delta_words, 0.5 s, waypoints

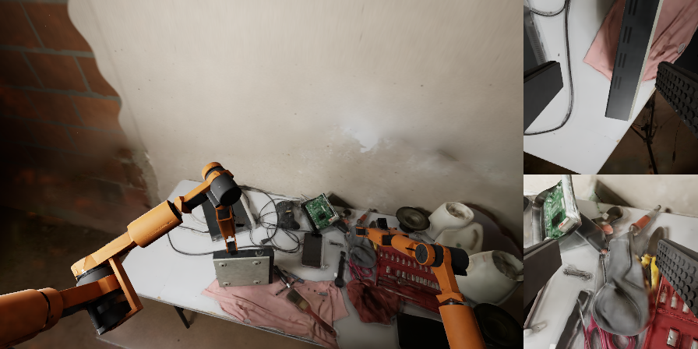R 395 764 566, 0 67 74, 100 2 -1, 73. L -95 701 461, 5 100 8, 22 7 -97, 73. Base. Camera 943, 0 66 75, 100 0 0

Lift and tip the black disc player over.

L right 30 down 8 near 3 tipnear 4 cw 8 tipleft 3 B500500500
